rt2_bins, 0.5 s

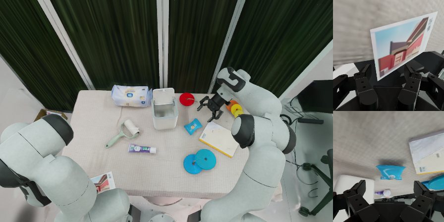R 570 -183 68, -50 58 -64, -76 -65 0, 85. L 97 386 6, -16 -68 -71, 32 -72 62, 60. Camera -22 4 1163, 48 3 -88, 8 -100 1

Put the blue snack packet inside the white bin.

0 128 128 128 128 128 128 0 131 120 134 123 125 129 75
